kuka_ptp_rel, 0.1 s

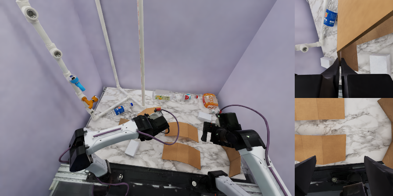R joints 10 52 62 -69 9 17, 185 -285 211, 52 -5 -85, -15 -99 -3, 89. L joints -61 85 76 -65 -53 -13, 246 134 231, 78 24 -57, -30 -66 -69, 3. Camera -130 58 851, 68 4 -73, 7 -100 2

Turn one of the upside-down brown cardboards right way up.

L: PTP_REL {A1 1.25, A2 1.27, A3 2.70, A4 0.13, A5 1.76, A6 -1.90}
L: GRIP(0.0)
